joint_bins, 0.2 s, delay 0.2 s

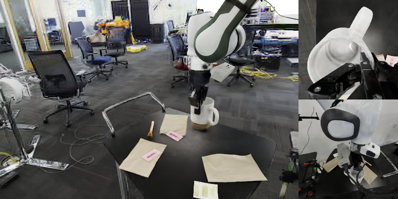R joints -18 21 0 -127 1 147 -10, 521 -165 94, -2 2 -100, 17 98 1, 9. Camera 372 534 470, 41 -81 -42, -90 -43 -6

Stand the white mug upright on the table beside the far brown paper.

129 128 128 128 128 128 128 1
